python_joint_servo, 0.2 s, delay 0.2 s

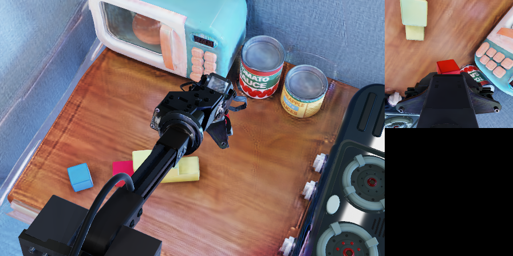R joints 3 16 13 5 37 -131, 397 23 97, 38 5 -93, 70 63 32, 33. Camera 15 -130 862, 41 21 -89, 45 -89 0
arm.servo_j([0.050, 0.282, 0.235, 0.088, 0.648, -2.281])
arm.gripper.move(0.033)

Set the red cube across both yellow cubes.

arm.servo_j([0.162, 0.130, 0.418, -0.006, 0.611, -2.079])
arm.gripper.move(0.000)
